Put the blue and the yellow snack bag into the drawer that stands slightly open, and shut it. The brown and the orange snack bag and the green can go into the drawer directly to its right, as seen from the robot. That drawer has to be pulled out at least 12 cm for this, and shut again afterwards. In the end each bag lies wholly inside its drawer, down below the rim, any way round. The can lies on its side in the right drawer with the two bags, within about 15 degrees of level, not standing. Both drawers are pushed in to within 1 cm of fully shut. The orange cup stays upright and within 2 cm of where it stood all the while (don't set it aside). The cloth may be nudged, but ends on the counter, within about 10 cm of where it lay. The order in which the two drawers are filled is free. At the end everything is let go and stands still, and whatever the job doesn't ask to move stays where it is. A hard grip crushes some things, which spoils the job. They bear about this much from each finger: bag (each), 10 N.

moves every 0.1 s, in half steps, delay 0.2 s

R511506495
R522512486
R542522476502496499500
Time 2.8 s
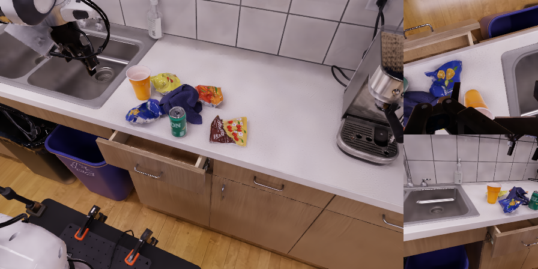C551 R414622407496599515417488554087e405539279

R558528467504494499500
R574534458506494498500
R581534451508494497500
R567526456508494497500
R566524454508494497500
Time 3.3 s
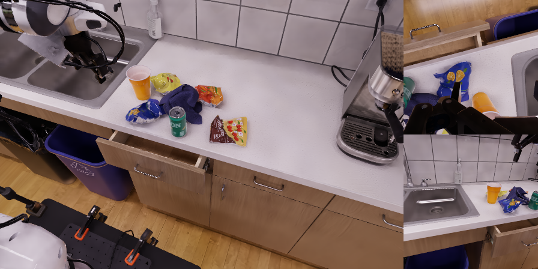C551 R423628403495599514416488553087e405539278

R567526453509494498500
R571530451510494497500
R578532448510494497500
R577534446510494497500
R577534446508492497500
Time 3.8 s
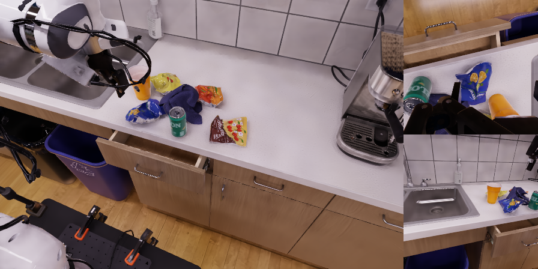C551 R435634397495599516414488550087e406539275

R577534449508492497500
R578536450509492496500
R579536452509492496500
R580538454509492496500
R581540458509492496500
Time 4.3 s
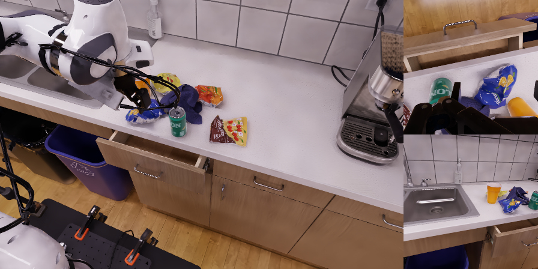C551 R450642387495598518412487546087e407539272

R580542461509492496500
R581548465508492497500
R583552471506492495500
R584554476505492496500
R583558481506494498500
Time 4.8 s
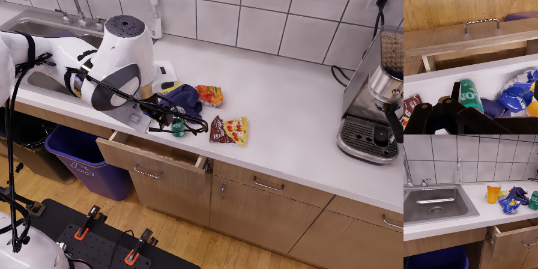C551 R465650379496598522410487542087e410539273

R584560483506494498500
R585560485506494498500
R586562489505492496500
R588562495506492495500
R589558499506492495500
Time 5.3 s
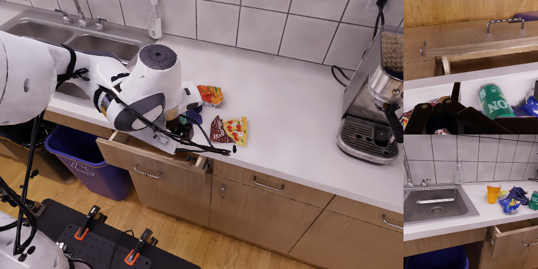C551 R478661374495597524409486538087e416539281

R590560504505492496500
R586556506504492495500
R579550509504494495500
R569542509504494495500
R560536511502494496500
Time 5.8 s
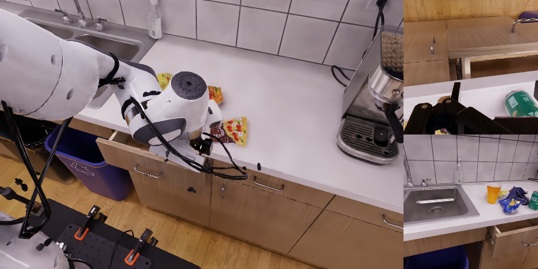C551 R491672372494596527407485534087e423540293

R553528508502496496500
R549522509502496496500
R540514508504498495500
R536510506504498495500
R535508504
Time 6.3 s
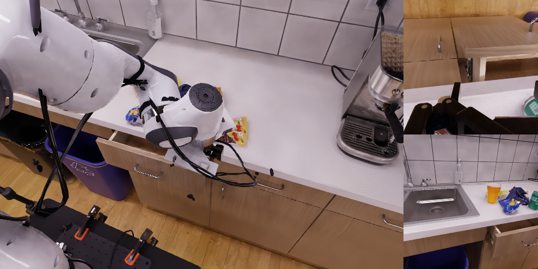C551 R497678373494596527406485532087e427542301

R536508501
R537510500
R536510501
R531506502
R527502503
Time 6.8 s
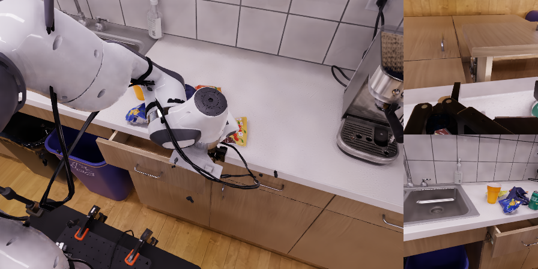C551 R499680372494596528406485531087e429543304

R522500503
R521498505
R520496503
R517496503
R511498502
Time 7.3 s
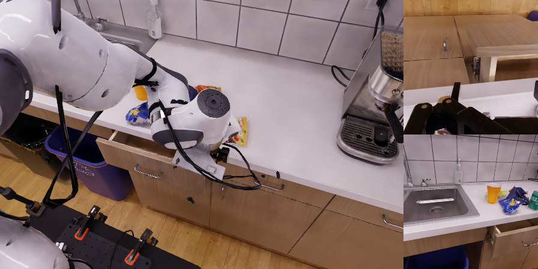C551 R502681373495596528406486531087e430544306

R506500501
hold
hold
hold
hold
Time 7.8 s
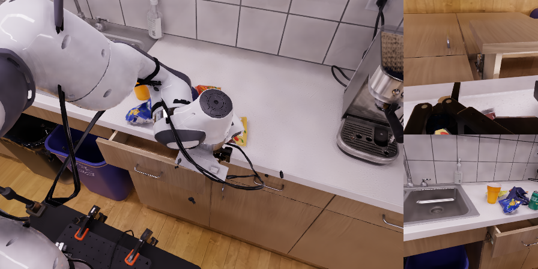C551 R503681373496596529406486531087e430544306

hold
R498500501500498500460
R498500501500498500460
R498500501500498500460
R498500501500500500460
R498500501500500500460
R498500501500500500460
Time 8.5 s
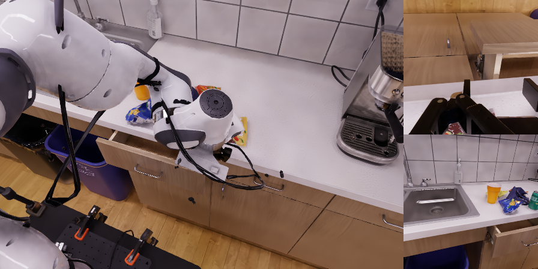C551 R503681373496596529406487531057e430544306

R500500500500500500460
R500500500500500500462
R500500500500500500471
R500500500500500500480
R500500500500500500490
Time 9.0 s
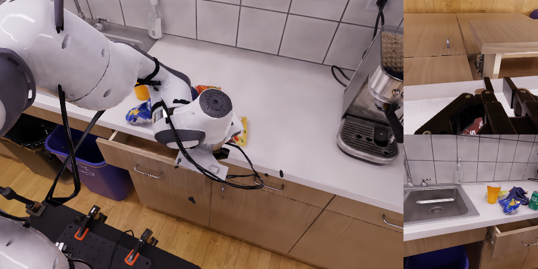C551 R503681373496596529406487530011e430544306

hold
hold
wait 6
R500514503
R499526508
R498542514
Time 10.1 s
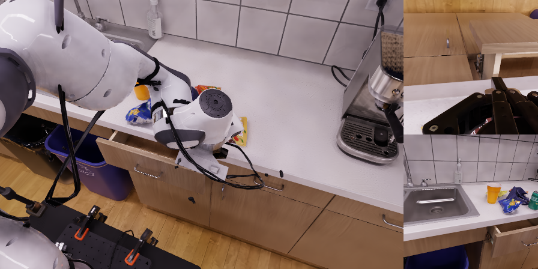C551 R503681373496596529406486531000e431545307

R499554516
R500560517
R503562518
R504560519
R507558520
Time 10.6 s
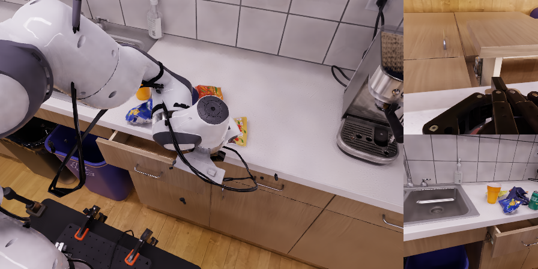C551 R501689375495596529406486531000e433547313

R507554520
R507552520
R507550517
R506548515
R504536505
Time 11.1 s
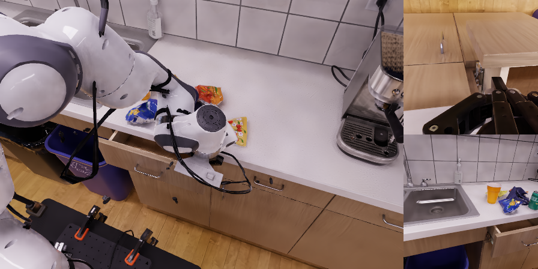C551 R501698378495596529406486531000e437552320

R502524496
R501510487
R499500481
R496496478
R490496473
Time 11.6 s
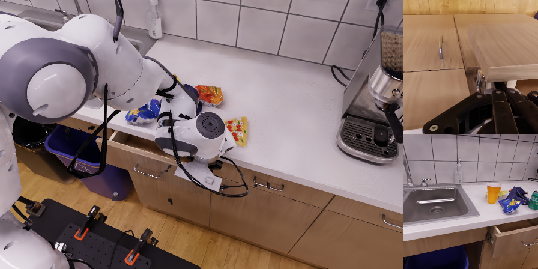C551 R501704378495596528406486531000e439555324

R483494460501498504500
R477494448499498508500
R466494423496496515500
R455494401497496522500
R448492382496494525500
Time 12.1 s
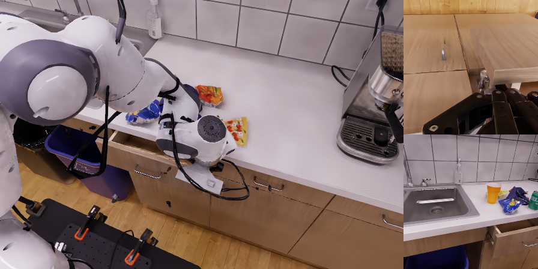C551 R501705376494596529406485531000e440555323

R443492368496492528500
R449492386495492524500
R449490393495492524500
R449488403497492522500
R451486417497494520500
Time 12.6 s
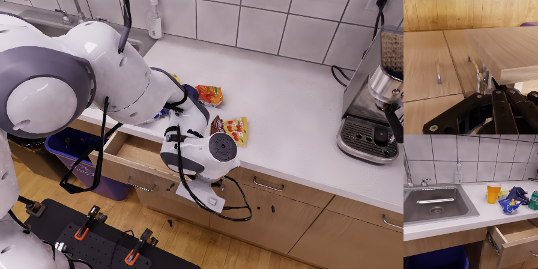C551 R497706360482594527408474529000e442553317

R454486424497494517500
R456486430498496514500
R458484432499496513500
R458484432498496511500
R458484432498494511500
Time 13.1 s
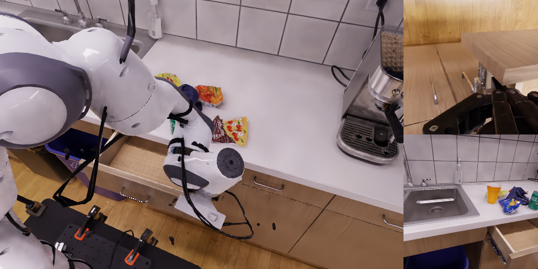C551 R493706351474593526410467529000e443551314

R463484443500494510500
R467484455499496508500
R479472475500496507500
R490462490500496507500
R500444493503498510500
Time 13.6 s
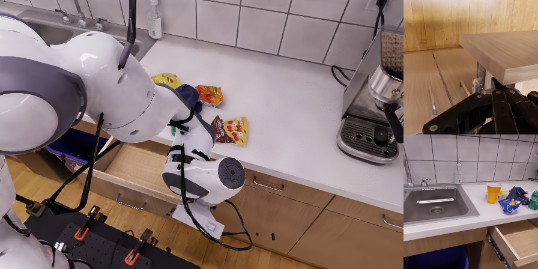C551 R491706345472593525410465528000e443550311

R510428493503498515500
R517422493505500516500
R518420491503502518500
R508440491501502514500
R498458491498502511500
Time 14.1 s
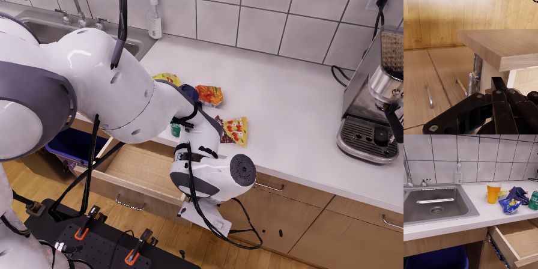C551 R495698345467590527411460524000e442549308

R488474491497502510500
R484480492496502508500
R484482492496502508500
R486482491498502507500
R488482494
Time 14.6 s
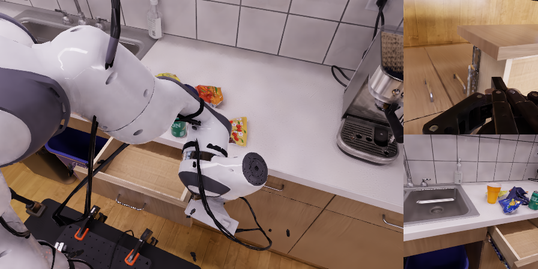C551 R496695345465589527413458524000e441548306

R492486496
R494490499
R494496499
R493502500
R494504499
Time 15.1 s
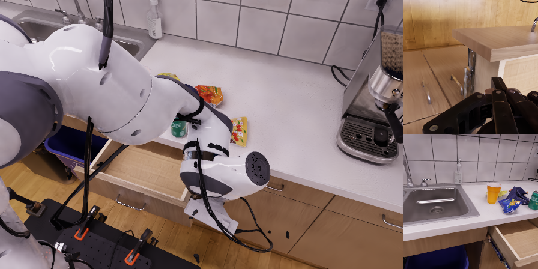C551 R495692344463589527414456525000e441547305

R494504499
R499504498
hold
hold
hold
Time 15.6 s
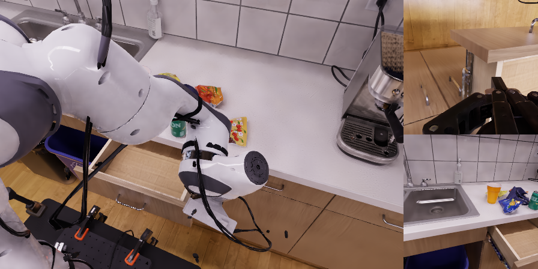C551 R494693344462589527414456525000e440547305

hold
R508502504499502498500e502502503
R522506513502514499500e509506506
R547510527504530499500e521514512
R578516542507550500500e537522517
R608526552511566502500e557534523
R633538556514580505500e577548528
R651552558517590510500e594560530
R663562554521598515500e606572526
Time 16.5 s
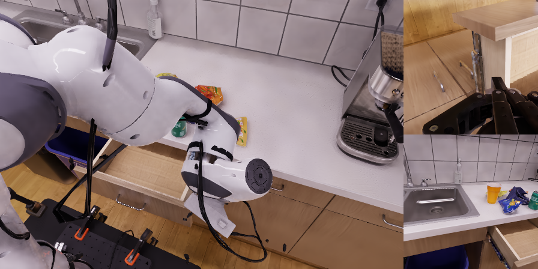C551 R505692350473587542425454548000e444549305

R670568546523602521500e612580517
R670570536525604524500e615584508
R666570527529604526500e611586496
R656568517530600528500e604584486
R639564507530592528500e595582480
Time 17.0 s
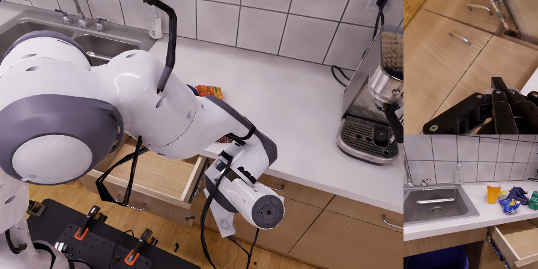C551 R532698356500577563473439574000e458558306

R623560502528580524500e582574477
R599552499523564521500e567564480
R572542504517546517500e551552485
R548534507511528512500e537540490
R531526512506516505500
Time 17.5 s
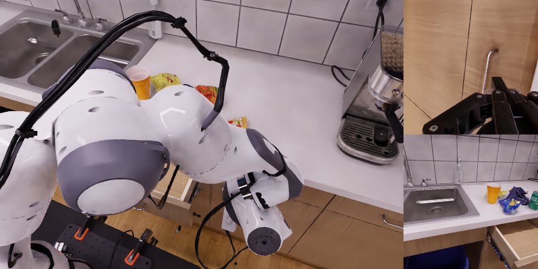C551 R551705354522568570517427566000e469566303

R521522512504510502500
R518520511502508503500
R516520508502508503500
R516522508501508502500
R514520505
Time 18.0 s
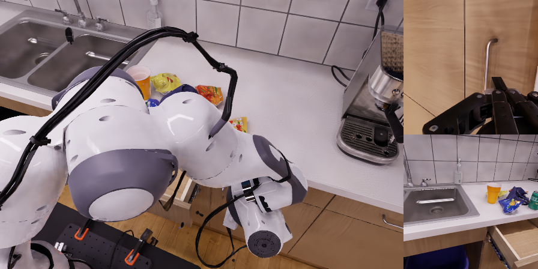C551 R554706355524567570521426564000e471569303

R510518503
R506510501
R504502499
hold
R498494501
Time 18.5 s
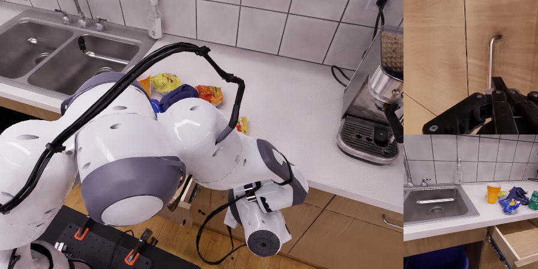C551 R555709356525567570525426563000e473571303

R496496501
R494496499
R496496498
R496496498
R496496498
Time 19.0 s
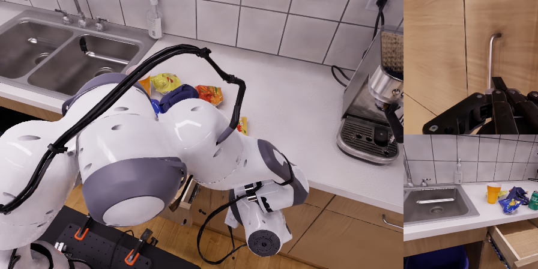C551 R556709356526567570524426563000e473571303

R496496498
R496496498
R499506508500498500527
R503514518500498500527
R508528531501500502524
R514542542501500502515
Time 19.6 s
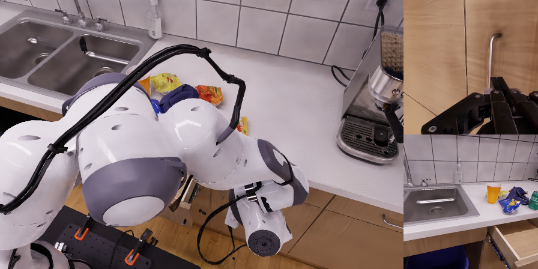C551 R556709356525567570523426563012e474572303

R516542538500500500507
R520548537
R520546535
R520540527
R519536526
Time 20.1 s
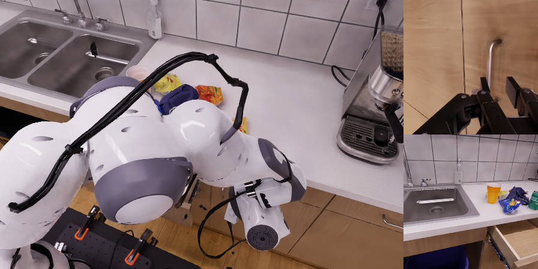C551 R556713362525566570523425562028e475575305

R519534523
R519532523
R517528520
R514528519
R514528519
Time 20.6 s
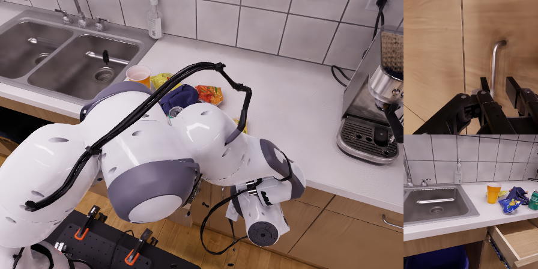C551 R557716365525566570523425562028e477579306

R515528521
R514528519
R512524516
R511522512
R510518510
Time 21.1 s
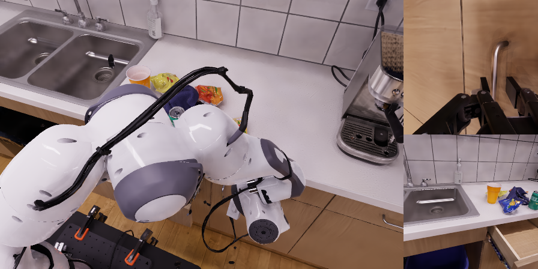C551 R558718367525566570523425562028e478581307

R510516510
R509516508
R508516507
R505512506
R504508502
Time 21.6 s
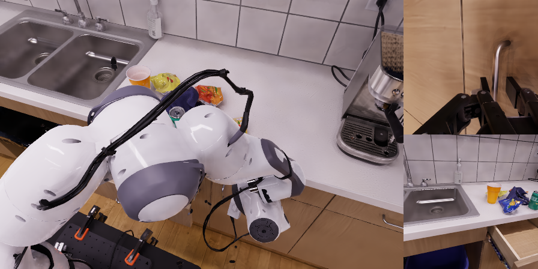C551 R559719368525567570523425563028e478582308

hold
hold
R500496497
R499496496
R498496497
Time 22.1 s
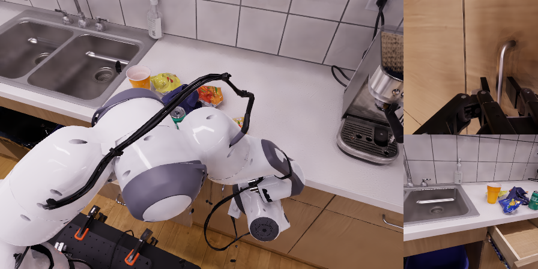C551 R560721368525567570523426563028e479584309

R498496497
R497496500
R497496500
R496496501
R496496501
R496496501501500502473
R497496500501500502473
R497496500500500500476
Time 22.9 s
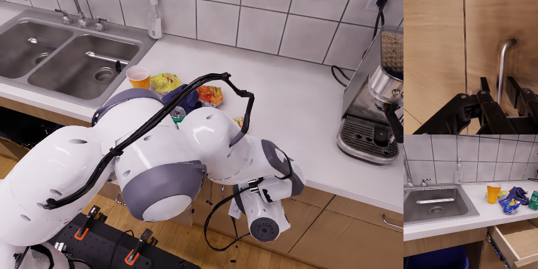C551 R560721368525567570523426563024e479584309

R497496500500500500485
R496498498500500500492
R496498498500500500492
R496498498500500500492
R496498498
R496498498
R496498498
R496498498
R496498498
R496498498
R494498492
R491498484
R488498477
R487498472498498501492
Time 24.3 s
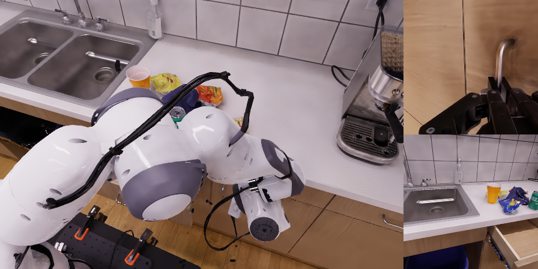C551 R560720368526567570524426563009e479583309

R483498463496498501492
R481498457
R477498445494496502492
R473498433491496502492
R467498418488494504492
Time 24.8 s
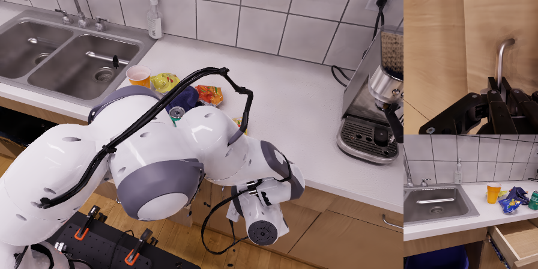C551 R558720363526569568526427564009e478581308

R463498406486494505492
R459498396484494505492
R458498392483496507492
R464498407485496506492
R464498407485496506492
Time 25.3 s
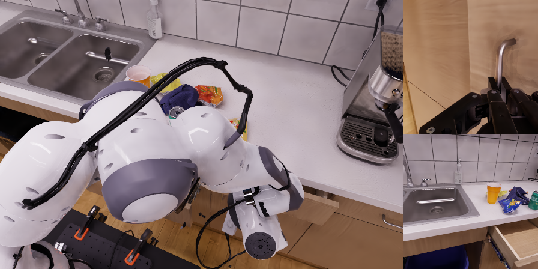C551 R553721348524574563527433569009e476576305

R464498407483496507492
R467498418485496506492
R466498413483498507492
R464498407483498507492
R472498428486498505492
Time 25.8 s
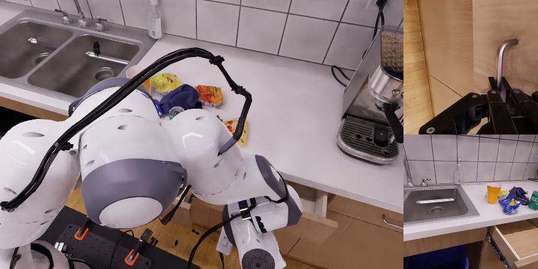C551 R547721333521580556528440575009e474571302

R472498431486498505492
R473498433488496507492
R481498450489496505492
R480498453489496505492
R481498454491496504492
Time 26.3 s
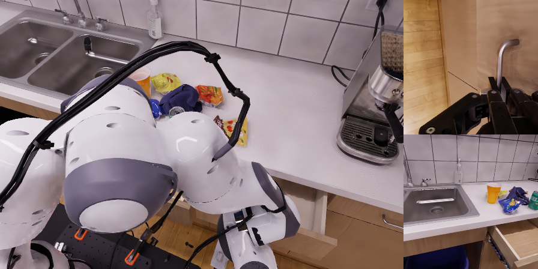C551 R543721321519584551530446579009e472569300

R486498463491496504492
R486498463492496503492
R485498466492496503492
R486498468492496503492
R487498472495496504492
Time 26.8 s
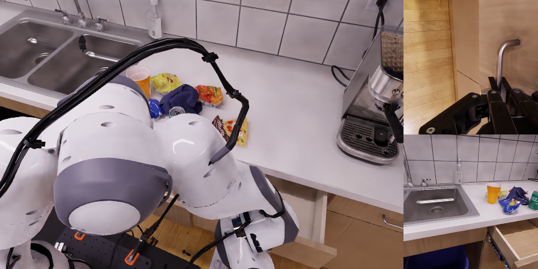C551 R541721315518586548531449580009e471567299

R488498474495496504492
R488498474495496504492
R488498474495496504492
R487498472495496504492
R489498475495496504492
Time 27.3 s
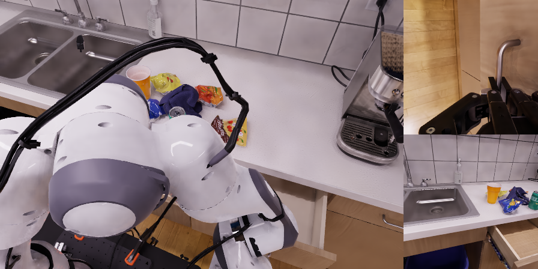C551 R539721312518587546531451581009e471567298

R491498482495498504492
R492498486
R495498489
R496498491
R496498491
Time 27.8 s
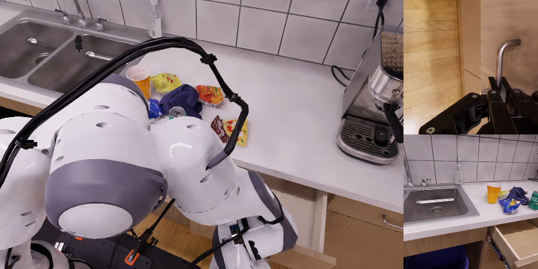C551 R539721310517588545531452582009e470566297

R495496494
R496496495
hold
R500496503
R502496506
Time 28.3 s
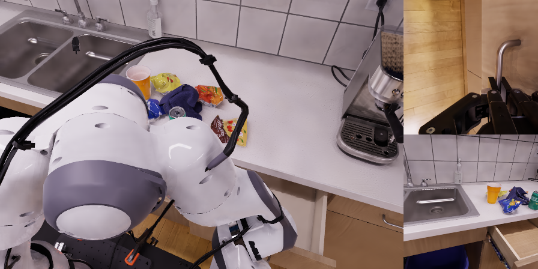C551 R538721308516589544531454583009e470566297

R502496509
R502496509
R502496509
R502496509502498499519
R502496509502498499519
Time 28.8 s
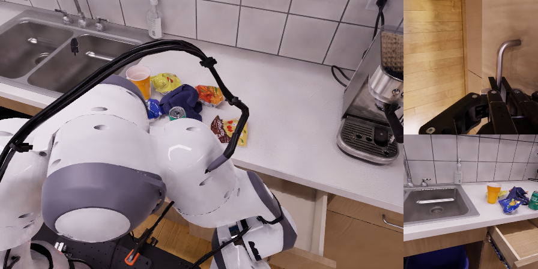C551 R538721308516589543531454583009e470566296

R500496507502498499518
R506502501502500499509
R510506500
R510510500
R510510500
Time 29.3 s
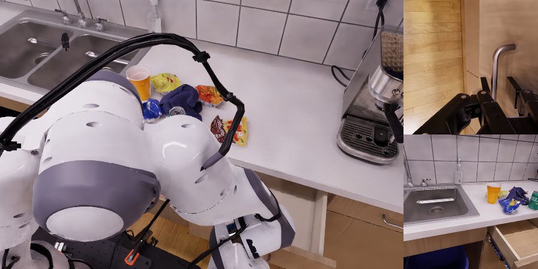C551 R537719309516589544531454583027e469564296

R510510500
R510510500
R510510500
R510510500
R510510500
R508508501
R502492493497500500500
R498476487496500501500
R492454479491498502500
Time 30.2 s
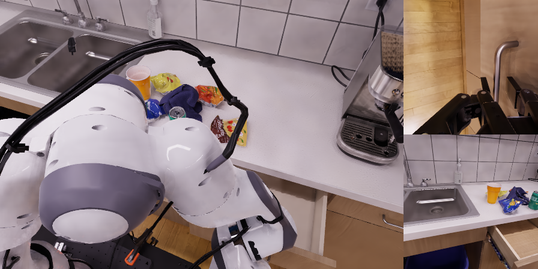C551 R538721308516588544531453583027e470565296

R487432472488498504500
R482406476491496504500
R474386485495494504500
R466364495500492503500
R463350500502490503500
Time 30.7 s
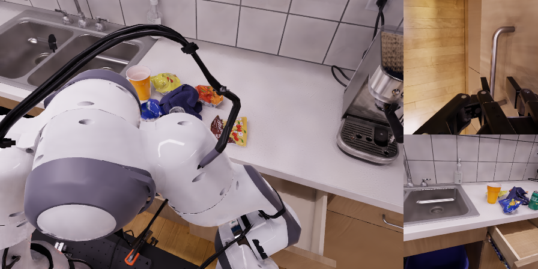C551 R541713305515590541528456585027e465561295

R463340514513496511500
R466334528525502517500
R451350548529508523500
R441372561529510526500
R426410572522512533500
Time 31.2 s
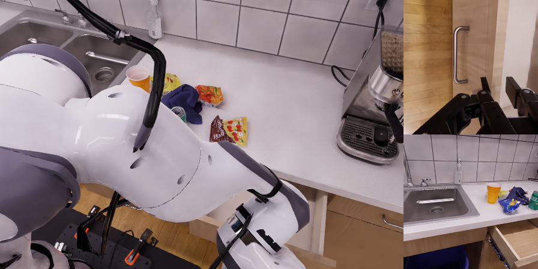C551 R542686309509585552527448581027e453551291

R416440574517512540500
R424468556509510536500
R421478555505510534500
R419482559504510532500
R414478568505510534500
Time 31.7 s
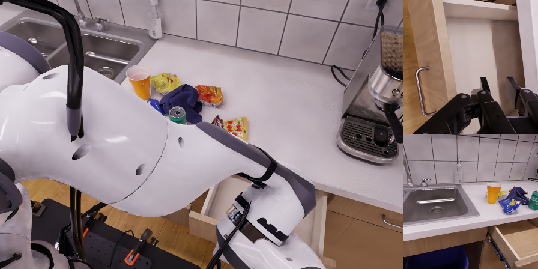C551 R534674322497577564542443571027e445546289

R429480549502508526500
R428476550503508525500
R426474554505510526500
R418472565507510530500
R432476550505510524500
